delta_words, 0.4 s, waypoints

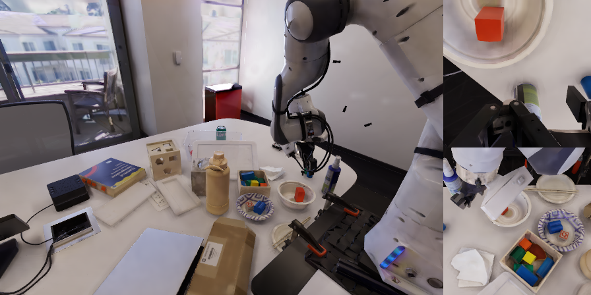R 394 526 784, 31 95 2, -6 0 100, 51. Camera 647, 1 48 88, 100 -2 0

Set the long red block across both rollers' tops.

R left 27 down 2 near 55 cw 2 tipleft 14 close 1
